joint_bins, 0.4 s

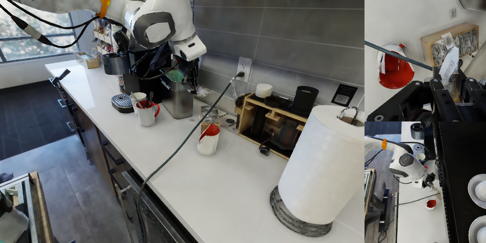R joints 1 11 -11 -101 13 133 40, 702 -86 253, 36 8 -93, 78 52 34, 24. Camera 249 -579 530, 53 66 -54, 78 -62 0

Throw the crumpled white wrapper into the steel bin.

139 131 131 129 127 141 169 0
